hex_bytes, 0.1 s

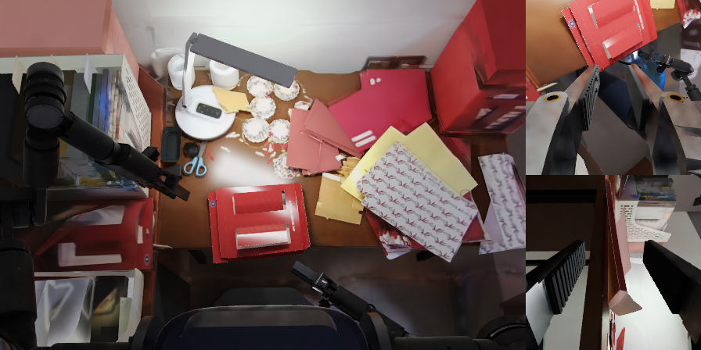R 89 1191 170, -83 0 56, 1 -100 1, 53. L -181 928 291, 47 87 -12, 83 -49 -27, 27. Camera 1205, 0 94 34, 100 0 0

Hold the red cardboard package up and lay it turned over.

7F67FD8417FE7F68014578008008008008008009F3
